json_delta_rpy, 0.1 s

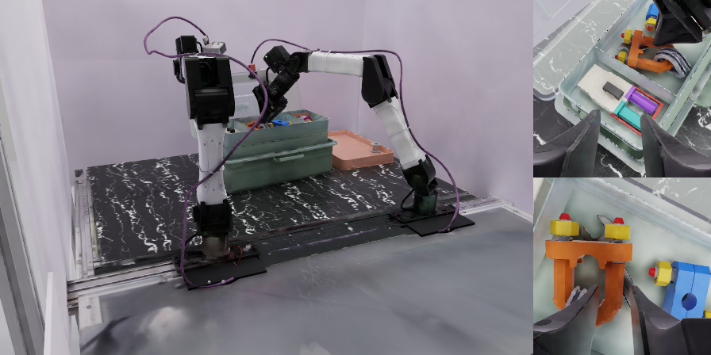R 468 -11 200, 59 35 -73, 52 -85 2, 27. L 400 159 302, 62 -72 -31, -76 -66 -1, 36. Camera -919 553 583, 86 -35 -37, -38 -93 0

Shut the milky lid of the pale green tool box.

{"right": {"position": {"x": -0.7, "y": -4.5, "z": 8.6}, "rotation": {"roll": 1.4, "pitch": -1.8, "yaw": 2.2}}}
